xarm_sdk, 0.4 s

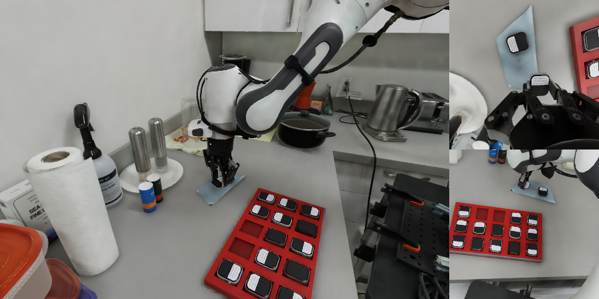R 615 227 70, 3 -2 -100, -100 8 -3, 41. Camera 248 645 483, 56 -67 -48, -76 -65 2
arm.set_servo_cartesian([614.7, 227.2, 70.0, -178.3, -1.0, -94.8])
arm.set_gripper_position(399)

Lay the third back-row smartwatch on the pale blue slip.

arm.set_servo_cartesian([648.9, 224.5, 45.0, -179.9, 0.0, -77.5])
arm.set_gripper_position(12)
